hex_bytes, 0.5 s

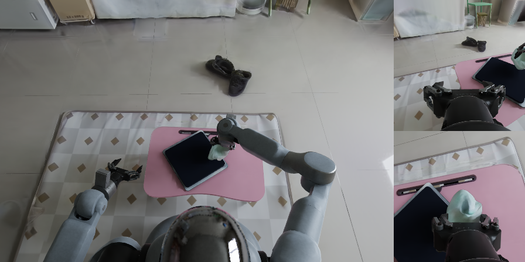R 116 1180 584, -3 98 21, 97 8 -23, 78. L -295 1064 454, 25 59 77, 95 0 -31, 102. Camera 1241, -1 87 50, 100 1 0

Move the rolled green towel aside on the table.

97CA798358347ED72C760800800800800800800000
